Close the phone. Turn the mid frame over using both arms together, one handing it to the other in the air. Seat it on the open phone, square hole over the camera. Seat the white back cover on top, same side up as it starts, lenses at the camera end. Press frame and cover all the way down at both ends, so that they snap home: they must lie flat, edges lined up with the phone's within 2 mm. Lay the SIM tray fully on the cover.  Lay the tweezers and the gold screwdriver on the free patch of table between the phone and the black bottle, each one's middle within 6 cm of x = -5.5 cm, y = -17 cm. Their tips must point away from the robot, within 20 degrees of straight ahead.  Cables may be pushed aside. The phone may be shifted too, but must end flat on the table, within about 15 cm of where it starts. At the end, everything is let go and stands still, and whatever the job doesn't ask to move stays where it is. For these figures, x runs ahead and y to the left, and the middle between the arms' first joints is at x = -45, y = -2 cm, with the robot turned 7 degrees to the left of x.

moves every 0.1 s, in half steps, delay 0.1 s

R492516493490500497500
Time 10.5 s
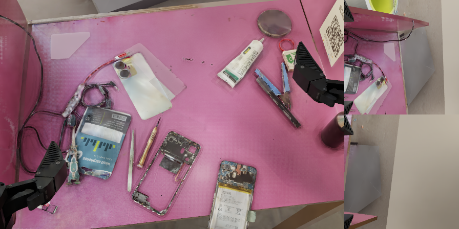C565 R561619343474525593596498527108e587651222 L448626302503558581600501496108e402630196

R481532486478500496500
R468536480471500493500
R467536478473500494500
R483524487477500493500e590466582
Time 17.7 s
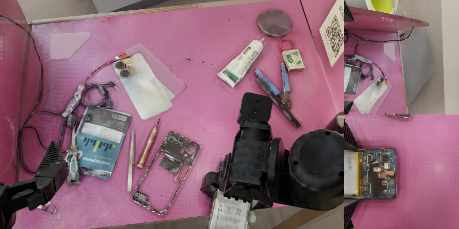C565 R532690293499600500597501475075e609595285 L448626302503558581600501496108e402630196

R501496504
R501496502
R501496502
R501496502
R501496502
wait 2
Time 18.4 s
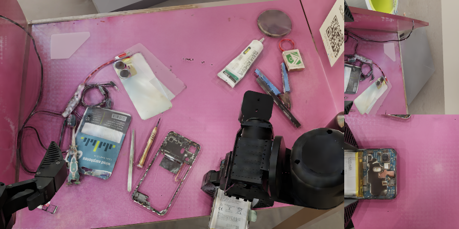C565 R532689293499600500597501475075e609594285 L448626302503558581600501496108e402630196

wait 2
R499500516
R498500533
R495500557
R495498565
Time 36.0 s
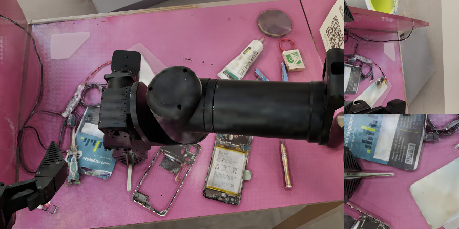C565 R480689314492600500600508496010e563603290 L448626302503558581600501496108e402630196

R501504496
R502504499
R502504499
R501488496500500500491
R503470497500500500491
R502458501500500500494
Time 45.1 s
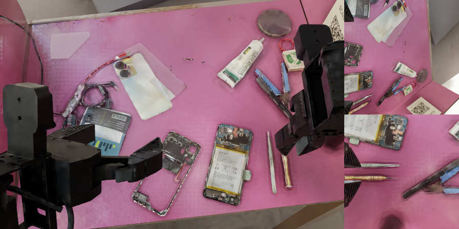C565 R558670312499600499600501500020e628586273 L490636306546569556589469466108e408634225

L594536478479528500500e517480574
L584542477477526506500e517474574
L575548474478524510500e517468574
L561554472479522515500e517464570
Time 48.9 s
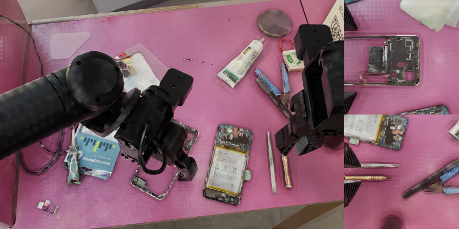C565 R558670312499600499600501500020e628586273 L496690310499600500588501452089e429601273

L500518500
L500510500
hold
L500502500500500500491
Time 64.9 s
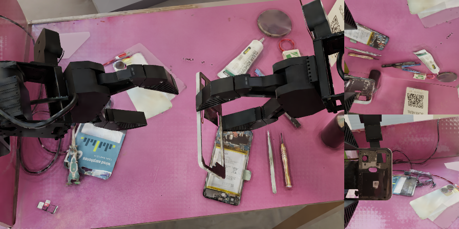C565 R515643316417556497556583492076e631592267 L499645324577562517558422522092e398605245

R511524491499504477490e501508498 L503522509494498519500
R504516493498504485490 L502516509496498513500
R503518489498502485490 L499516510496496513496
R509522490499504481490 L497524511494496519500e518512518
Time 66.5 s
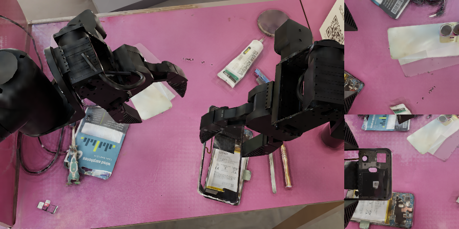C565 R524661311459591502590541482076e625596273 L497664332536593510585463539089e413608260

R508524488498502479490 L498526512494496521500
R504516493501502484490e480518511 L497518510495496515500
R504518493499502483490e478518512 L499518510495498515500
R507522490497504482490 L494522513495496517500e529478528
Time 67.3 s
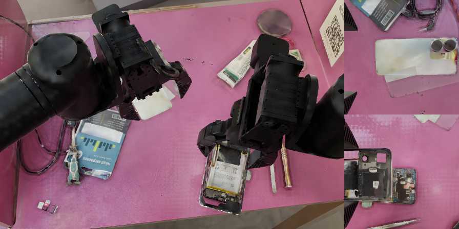C565 R527670307485599501596515477076e616601279 L495673337512599504589487544089e425604270

R506516495499502489490e483480520 L496518505497498510500
R506512500499502489490 L498514506497498510500e519480514
R505512497499502489490 L496514505498498508500e516478515
R505512497498502491490 L498510508500500508500
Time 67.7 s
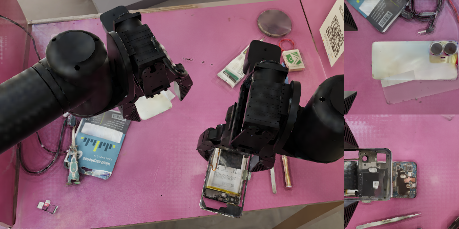C565 R529673307492600501597508476076e613599282 L495676337506600501589494546089e429603272

R505510497500502492490e487480515 L497512503498498508500
R504510499500502492490e487474517 L499510502498498506500
R502504501 L497508503499498504500
R502506501 L497508503
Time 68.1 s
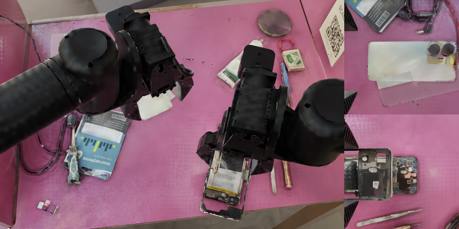C565 R529675306498600501597503475076e610596284 L495678338502600500589498546089e432601274

R502506501 L499508502e505488506
R502508501e493484508 L500508500e505486506
R500508500e493480510 L498506501
R504506501501500496490 L500506500
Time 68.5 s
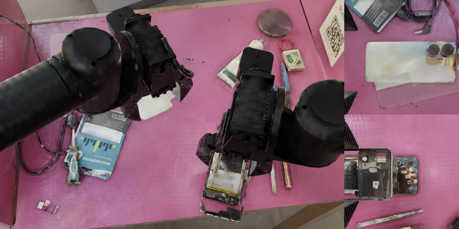C565 R529677306498600501597503475076e610595284 L494680339501600500588499547089e433600274

R502506501 L502506499
R502508501 L501508498
R501508502 L500510500
R500508500e492490506 L500510500
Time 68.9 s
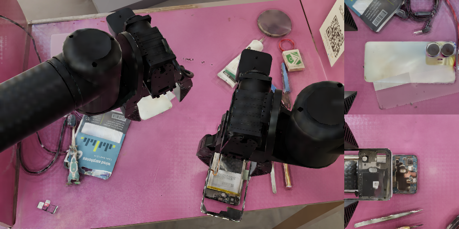C565 R530678306499600501597501475076e609594285 L494680339501600500588499547089e433600275

R501508498e491488508 L501508498499500502500
R502506501499500498490 L501508498
L501506498
L501504498
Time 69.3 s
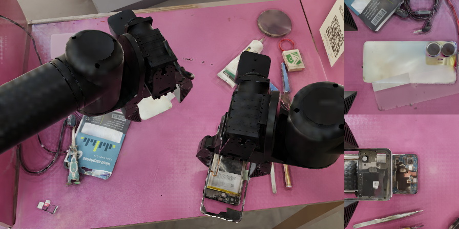C565 R530679306499600501597501475076e608592286 L494682339500600500588500547089e434600275

L501504498
hold
hold
hold
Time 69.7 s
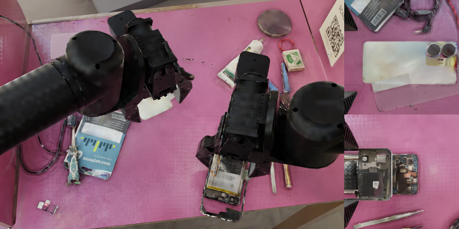C565 R530679306499600500597501475076e608593286 L494682339500600500588500547089e434600275

hold
R504508514
R506516527
R511526539502504501490
R511528539
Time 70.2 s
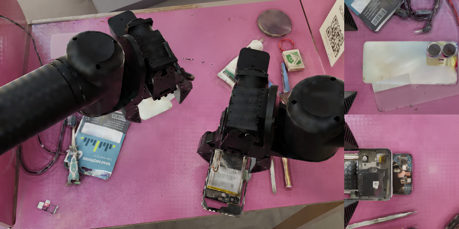C565 R531682311499600501597501474076e607593286 L494682339500600500588500547089e434601275

R510524530
R504524520
R502526513
R503524505
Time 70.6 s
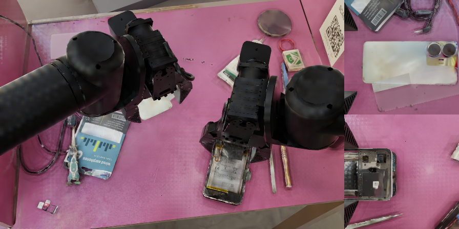C565 R532686315499600501596501473076e606594287 L494682339500600500588500547089e434601275

R502516501
R500514500
R500514500
R499514498
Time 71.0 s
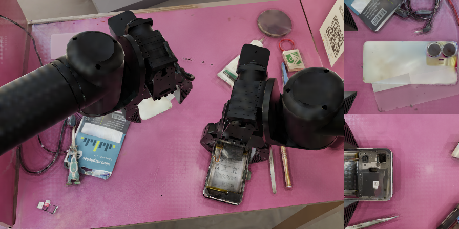C565 R532689316500600501596501473076e606595287 L494682339500600500588500547089e434601275

R499514498
R498514499
R500516500
R501516498
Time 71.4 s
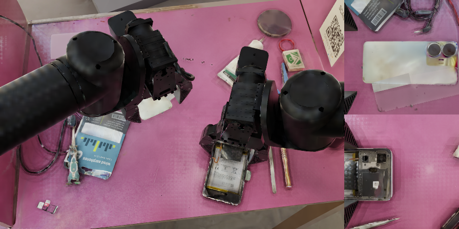C565 R532691316499600501596501473076e605596287 L494682339500600500588500547089e434601275

R502514494
R501508496
R501506496
R501506496
R501506496
R501506496
R501506496
R501506496
R501506496
R501506496
R501506496
R501506496
R501506496
R501506496
R501506496
R501506496 L499508502
R501506496 L500518506
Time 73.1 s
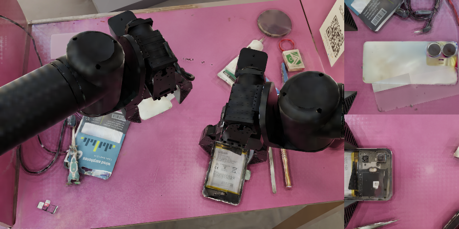C565 R532692316499600501596501473076e605596287 L494682339500600500588500547089e434601275

R501506496498500499514 L498526506
R501506496498500499513 L499526504498502501500
R501506496500500500511 L497526503
R498500499500500500505 L499524504
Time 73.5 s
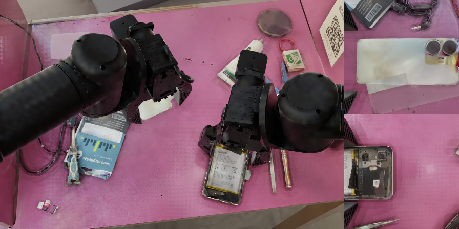C565 R532693316500600501596500473085e605596287 L494687340500600499589500546089e436602275

R499486502500502500496 L498524501
R501474502500502500495 L501520498
R499468504502500501495 L501516498
R500470506502500501475 L500508500
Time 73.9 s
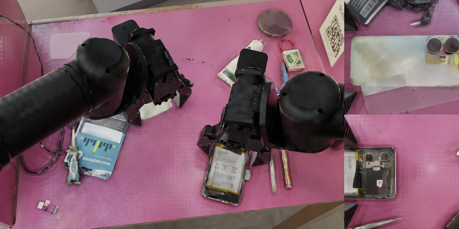C565 R532690315500600500596500473084e605595287 L494692341500600499589501546089e438604275

R501470504500500500477
R506478516500502500461 L500500500500500500491
R509488526502500501472 L501500498500500500491
R514494529502500501482 L501500498500500500492
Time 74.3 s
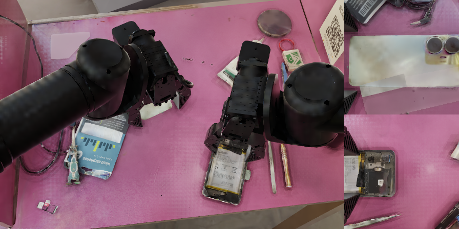C565 R533686317500600500596500474046e606594287 L494692341500600499589501546083e439604275

R514494529502502501470 L500502500500500500493
R514494531502502501475
R511494533500500500481
R513498533500500500477e498508499
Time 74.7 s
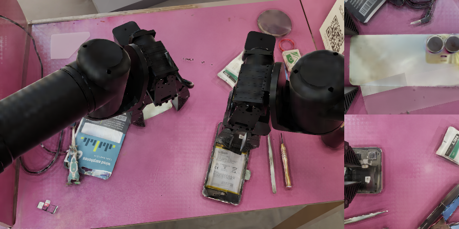C565 R535686321500600500596500473020e606593287 L495692341500600499589500546078e439604275

R509502532502502501482e496512499
R507506517500502500490
R502512507 L498502499500500500494
R497514503 L498502499500500500493
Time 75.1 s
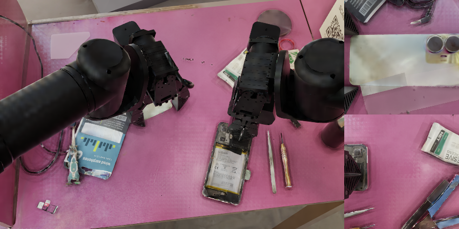C565 R537687326500600500596500473000e606594287 L495692341500600499589500546078e439604275

R498512499 L498504499500500500491
R500506500 L497504497500500500493
R501496498 L497504497500500500489
R501486498 L497504497500500500489
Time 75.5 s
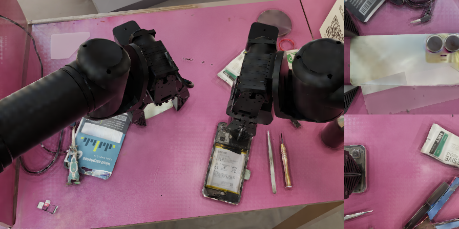C565 R537688326500600501596500473000e605594287 L495692341500600500589500546075e439604275

R502484499 L497506497499500502489
R501478504 L496496499
R501474504 L496486499
R500480506 L498480499
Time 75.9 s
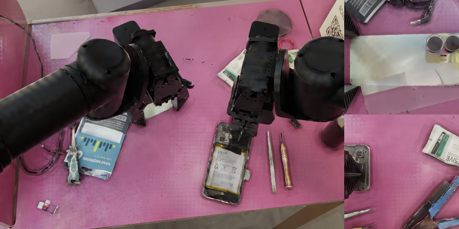C565 R537685325500600500596500473000e606594287 L494691341499600500589501546074e438604275

R502490507 L502478501
R501496502 L502480501
R501496502 L502484501
R501496502 L501486502
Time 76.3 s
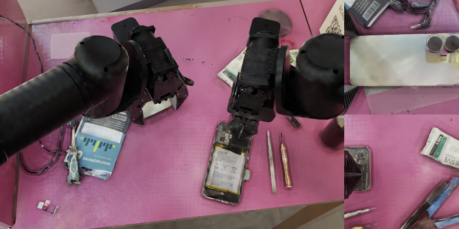C565 R537684326500600500596500473000e606593287 L494689340499600499589501546074e437603275

R501496502 L501486502
L501486502
L504486501
L504488501
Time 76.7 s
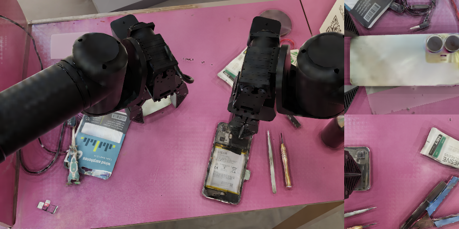C565 R537683326500600500596500473000e606593287 L494687340499600499589501546074e437602275

L502488501
L500490500
L501490502
L501488502
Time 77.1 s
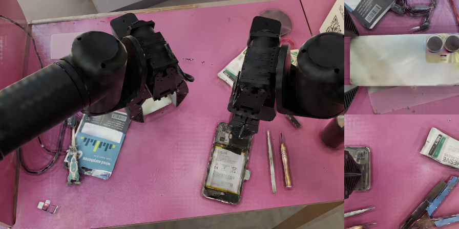C565 R537683326500600500596500473000e606593287 L494686340499600499589501546074e436601275

L501486502
L502486501
L502488501
L502488501
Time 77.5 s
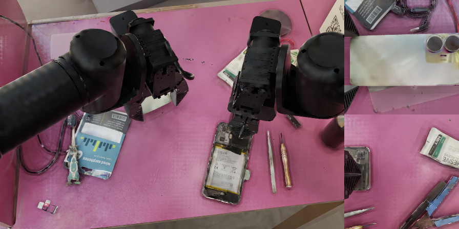C565 R537683326500600500596500473000e606593287 L494684340499600499589501546074e436601275

L502488501
L502492501
L501494502
L501496502
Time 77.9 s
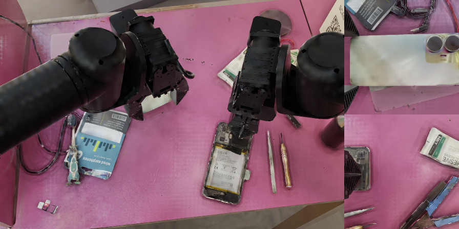C565 R537683326500600500596500473000e606593287 L494683340499600499589501546074e436600275

L502496501
L504496501
L502496501
hold
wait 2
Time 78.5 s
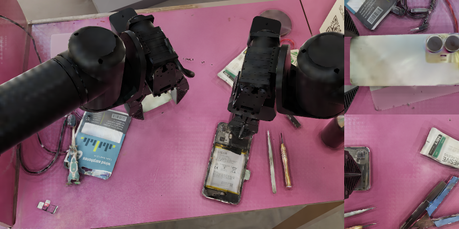C565 R537683326500600500596500473000e607593287 L494683341499600500589501546074e436600275

hold
R494502486
R490502470
R483506447
R479510431
R485510447
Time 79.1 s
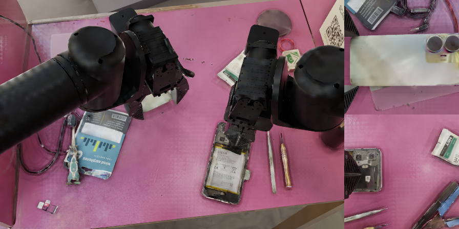C565 R534683320500600501596501472000e607594286 L494683340499600500589501546074e436600275

R486508448
R482506440
R478510429
R478510429
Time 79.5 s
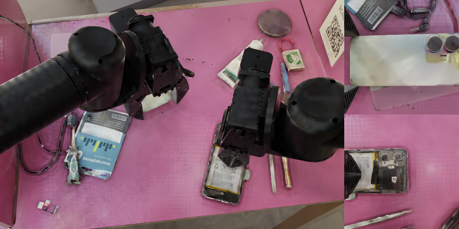C565 R531684309500600501596501472000e608596285 L494683340499600500589501546074e436600275

R474508425
R481508444
R487514461
R488518469e485496508
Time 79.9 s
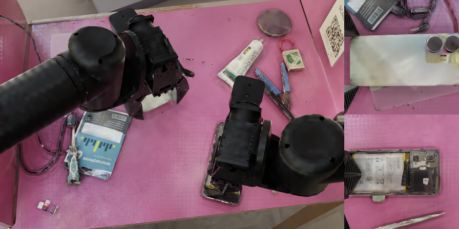C565 R527685298500600501596501472000e606598285 L494683340499600500589501546074e436600275

R491520474e484490510
R497518491
R500510500
R498508499
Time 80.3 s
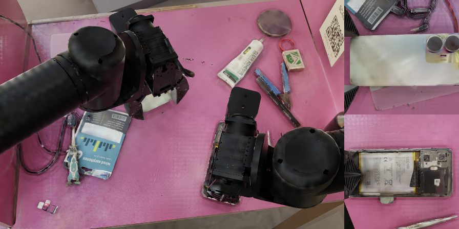C565 R526688294500600500596500473000e605598286 L494683340499600500589501546074e436600275

R501488498
R501468498
R527454506502496501500
R553450518
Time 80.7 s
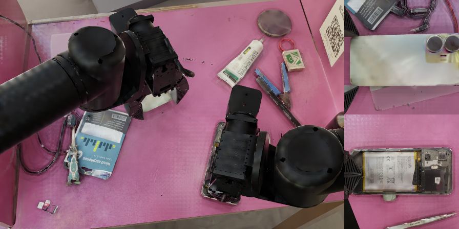C565 R527684294500600500596500473000e606596286 L494683340499600500589501546074e436600275

R571464521500496500500e564456473
R570476523500494500500e561462470
R572484524500494500500
R548492514
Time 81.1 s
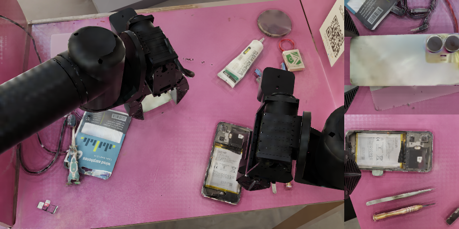C565 R540677298500600500597500477000e618589281 L494683340499600500589501546074e436600275

R548492514502498501500
R556488515500494500500
R569484521500494500500
R547490516
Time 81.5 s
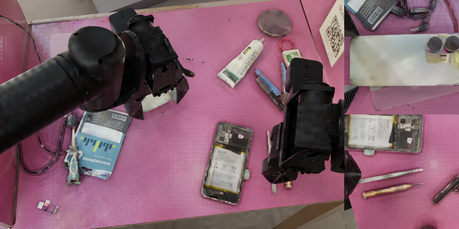C565 R551675301500600500598500481000e626585274 L494683340499600500589501546074e436600275

R547474512
R556456509500498500500
R549452511
R531458507
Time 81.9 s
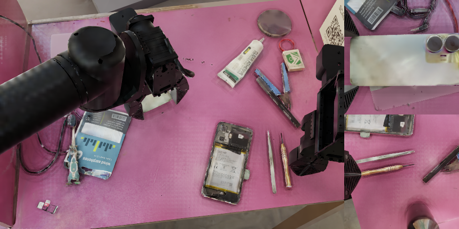C565 R562669303500600500598500482000e633582267 L494683340499600500589501546074e436600275

R513478500
R504492501
hold
hold
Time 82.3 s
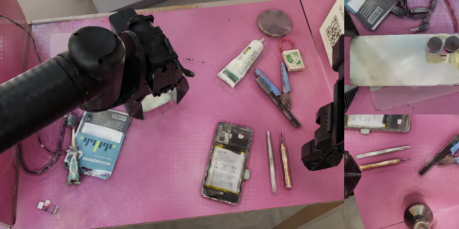C565 R564665303500600501598501482000e636580264 L494683340499600500589501546074e436600275

hold
L511498493500506500490e500498500
L535498469502522501490e498494501
L563498431504544501490e494490500
L579498392504560501490e491486502
L578502365502568501490e489482501
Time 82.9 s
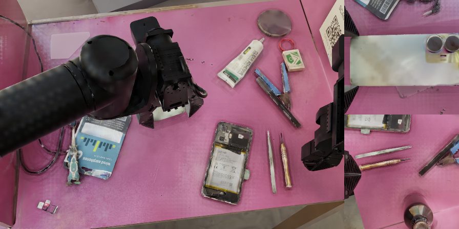C565 R564665303500600501598501482000e636580264 L503682331499600501596500527074e435599276

L565504346500570500490e489480501
L544506346496564501490e489482501
L525506370496552501490e494486500
L511504416498532501490e496492501
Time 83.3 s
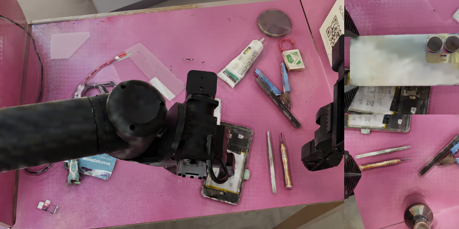C565 R564665303500600500598501482000e636580264 L515682302500600500598500482074e433595276

L501502463499514502490e498496499
L498502493
hold
hold
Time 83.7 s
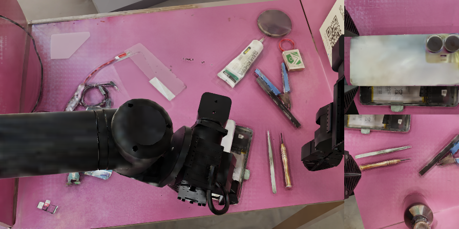C565 R564665303500600500598501482000e636580264 L516683295500600500596500472074e433595276

hold
L511504499
L522506496
L520504496
L518504495
L520506498
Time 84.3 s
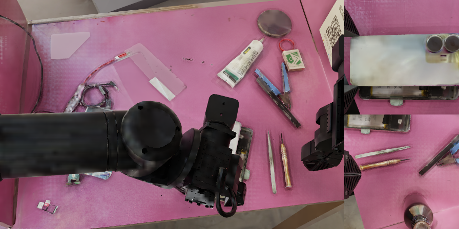C565 R564665303500600500598501482000e636580264 L519683294499600500596501472074e436595277

L523506494
L516504496e513492506
L514504496e513490506
L513504498
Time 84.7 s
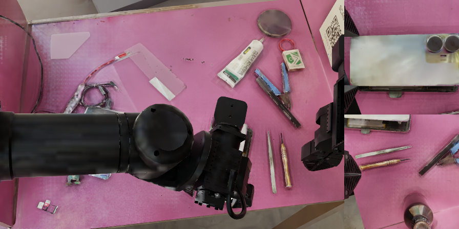C565 R564665303500600501598501482000e636580264 L522684294499600500596501472074e438595277

L514506496
L514506496
L512506495
L507506498
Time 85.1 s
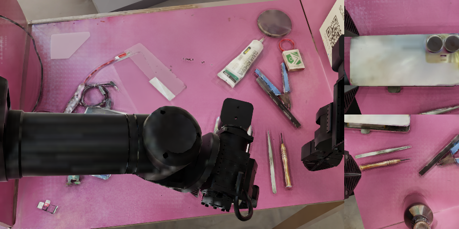C565 R564665303500600501598501482000e636580264 L525685293499600500596501472074e441595278

L505510497
L502510499
L503510497
L502510499
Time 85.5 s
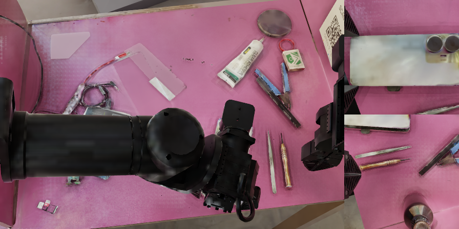C565 R564665303500600501598501482000e636580264 L525686293499600500596501472074e441596278

L503510497
L502508499
L502506499
L502506499
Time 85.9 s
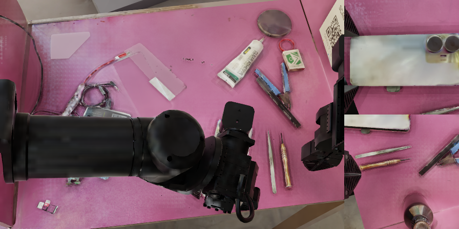C565 R564665303500600501598501482000e636580264 L525688293499600500596501472074e442596278

L502508499
L502510499
L501508498
L501508498
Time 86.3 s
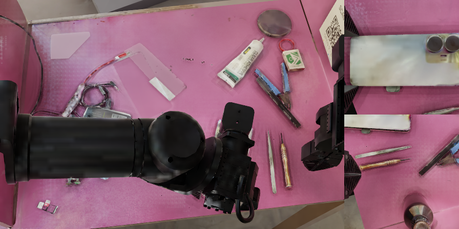C565 R564665303500600501598501482000e636580264 L525688293499600500596501472074e442597278

L501510498
L501510498
L501508496
L501504496
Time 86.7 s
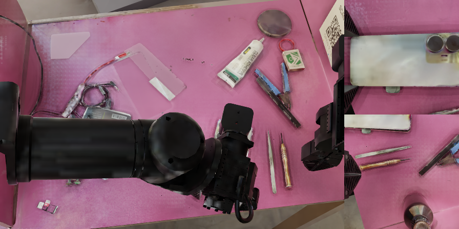C565 R564665303500600501598501482000e636580264 L525690293499600500596501472074e442597278

L501504496
L501504496
L501504496
L501504498
L501504498
L499502498
L499502498
L499504498
L499504498
L499502498
L499502498
L499502498
L499502498498500499514
L499502498498500499513
L499502498498500499511
